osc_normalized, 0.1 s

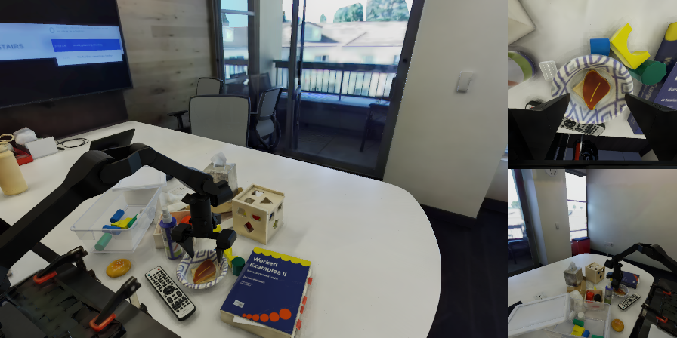R 444 -110 64, -10 -8 -99, 21 -98 6, 86. Camera -10 -533 640, 79 44 -43, 48 -87 -1

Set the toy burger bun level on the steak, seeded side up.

[0.061, 0.025, 0.072, -0.006, -0.039, 0.025, -0.99]
